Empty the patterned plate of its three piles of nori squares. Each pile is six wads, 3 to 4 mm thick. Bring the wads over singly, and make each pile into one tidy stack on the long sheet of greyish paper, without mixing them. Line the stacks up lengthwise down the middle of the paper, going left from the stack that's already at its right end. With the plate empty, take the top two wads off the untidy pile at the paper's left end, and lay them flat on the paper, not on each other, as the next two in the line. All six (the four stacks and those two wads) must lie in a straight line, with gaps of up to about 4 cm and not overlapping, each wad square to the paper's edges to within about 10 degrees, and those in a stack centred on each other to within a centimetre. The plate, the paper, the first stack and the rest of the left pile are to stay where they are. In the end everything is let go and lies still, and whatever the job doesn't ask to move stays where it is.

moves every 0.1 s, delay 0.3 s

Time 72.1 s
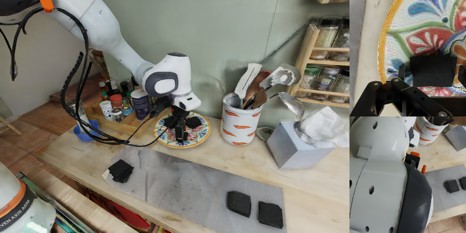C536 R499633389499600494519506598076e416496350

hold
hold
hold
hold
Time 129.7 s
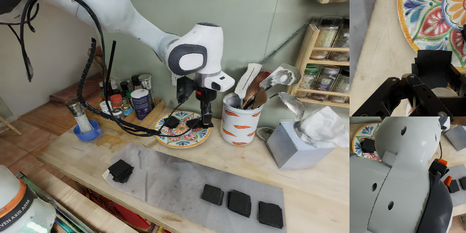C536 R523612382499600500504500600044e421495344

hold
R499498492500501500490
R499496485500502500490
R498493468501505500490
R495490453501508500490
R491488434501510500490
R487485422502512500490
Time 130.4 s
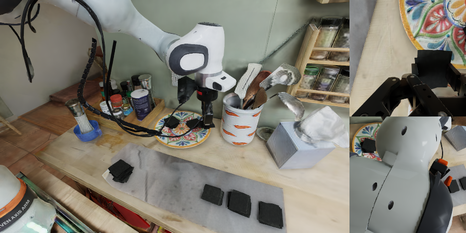C536 R525611379500600499506501600044e421495343

R485487415502513500490
R484490412502513499490
R483501413502512498490
R483511415502510498490
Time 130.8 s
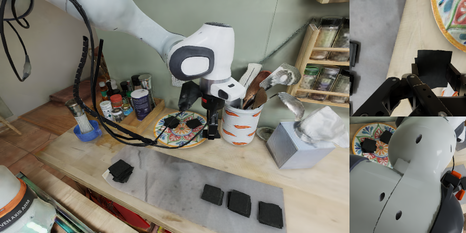C536 R525609358498600498519502598044e420491337

R484528428501508498490
R485542441501507498490
R488547465501504498490
R492548481
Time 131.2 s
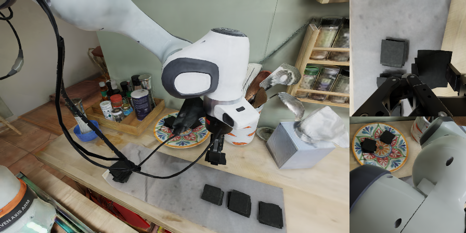C536 R522612328498600499535501594044e420488330

R496541494
R498533500
R499523501
R499516501
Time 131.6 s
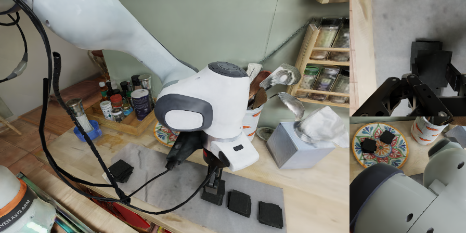C536 R520625321498600499539502592044e424491330

R499508500
R500504500502498498490
R500502501502498498490
R500501501502498498490
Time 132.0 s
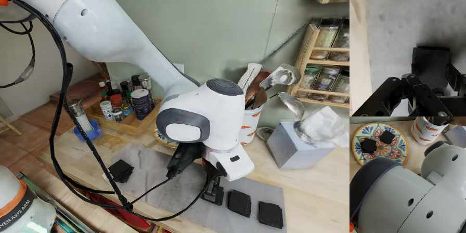C536 R520629321498600498539502592044e426493332

hold
hold
R498501501501498499532
R497500500501499500532
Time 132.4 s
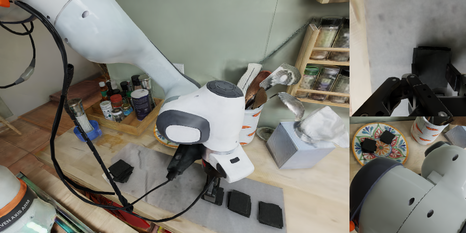C536 R520630321499600499539501592044e427493331

R496500500501500500531
R497499500500500500522
R497498500500500500514
R498498501500500500505
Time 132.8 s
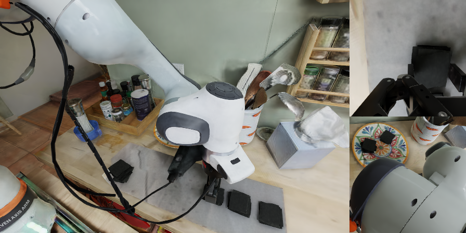C536 R520630321500600500538500593063e427493331

R498497501
R499498501
hold
hold
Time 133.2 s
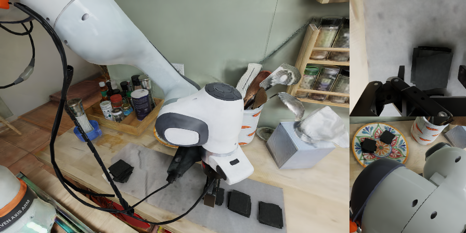C536 R520630321500600500538500593076e427493331

hold
hold
hold
hold
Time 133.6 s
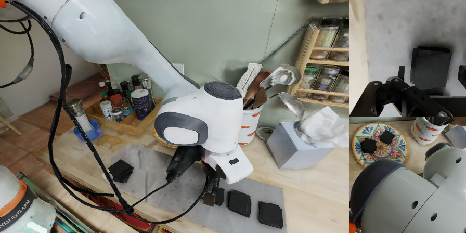C536 R520630322500600500537500593076e426493330

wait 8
R500493499
R500486500
R498476518500498500500
R496468536501496500500
R493469562501491500500
R491473579501487500500
R490481588501482500500
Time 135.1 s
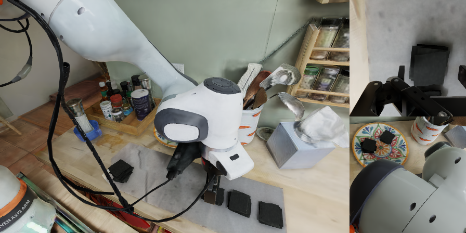C536 R520626324501600499535501594076e424491331

R491488592501479499500
R493493592501477499500
R494496591500475499500
R497500590500474499500
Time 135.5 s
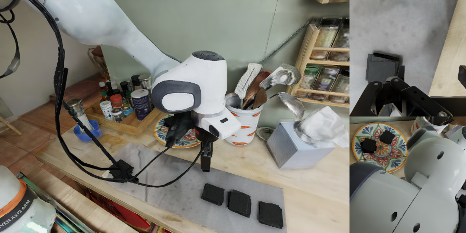C536 R518619350503600500518499598076e418489335

R499505590499474499500
R501511589499476500500
R502516589499477500500
R504523580499481500500
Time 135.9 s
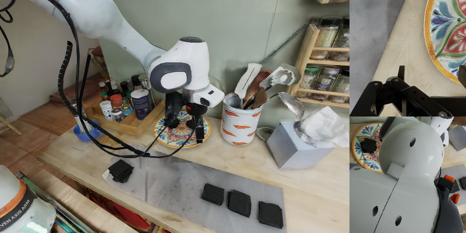C536 R514617379506600502493498600076e417491341

R505529570499485500500
R506532546498490501500
R508532527498494501500
R509525513499497502500
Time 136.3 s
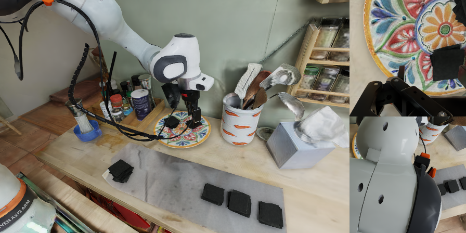C536 R513622405507600503473499596076e419498350

R509518507
R508511506
R506508506
R505506506
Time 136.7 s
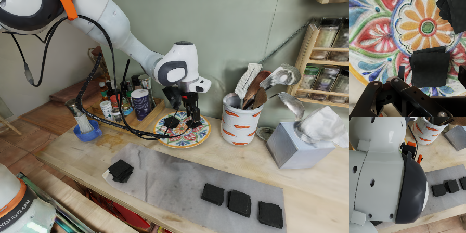C536 R513629409507600501471501596076e421503355

R504506506
R504507506
R504507506
R505507506
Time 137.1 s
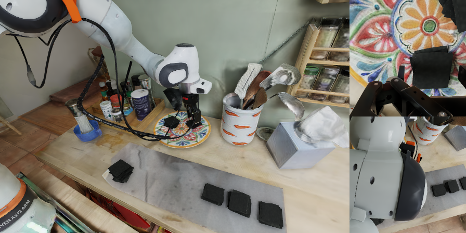C536 R514630409507600501471501596076e422504355

R505506506
R505506506
R504506507
R504506507
R504505506
R503504505
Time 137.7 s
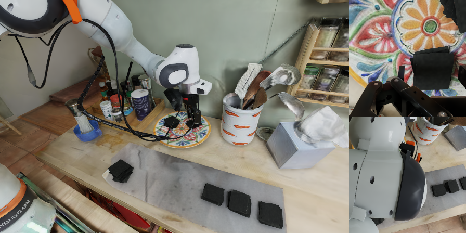C536 R514630409506600501470501596076e423505356

R501502503
hold
R498499501
R498499500
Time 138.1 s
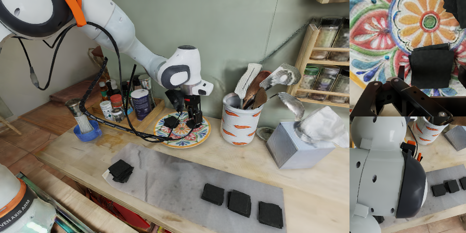C536 R515632410506600502470499595076e424506356

R498499499
R498499498
R498499498
R498499498
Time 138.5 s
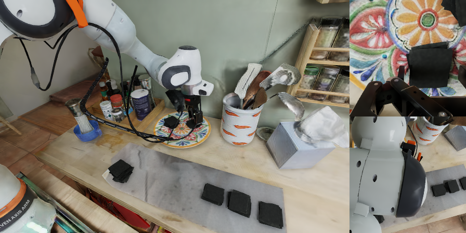C536 R515632411505600503470499595076e424506356

R499499499
R499498499
R499498499
R499498499
R499498499
R499498499
R498498498500504500500
R496499497501508500500
R496499496501508500500
R497500496500507499500
R497500495499505499500
R497500496499504499500
R497500496499503499500
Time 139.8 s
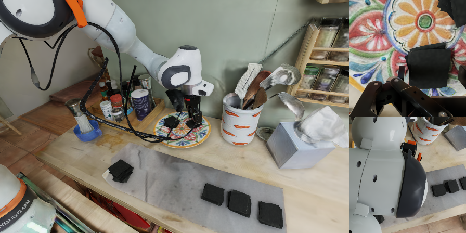C536 R515632411505600504473498596076e424506356

R497500496499503499500
R497500497
R498500498
hold
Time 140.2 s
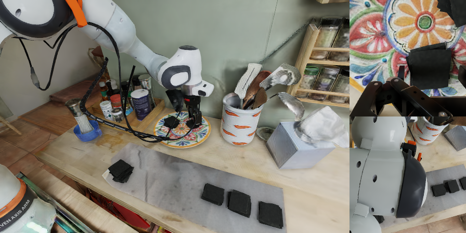C536 R515632410505600503476498597076e424506356

hold
R502500500
R502500500
hold
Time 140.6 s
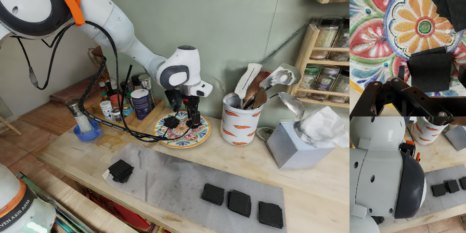C536 R513632410505600503477499597076e423505356

hold
hold
R501500500500499500460
R501500500500500500460
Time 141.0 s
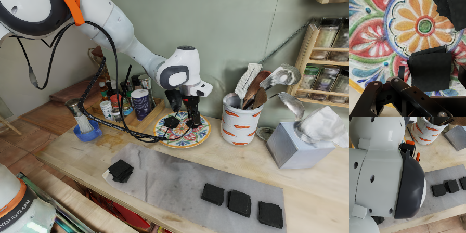C536 R514632410505600503477498597076e423505356

R501500500500500500461
R501500500500500500470
R501500500500500500479
R500501500500500500484
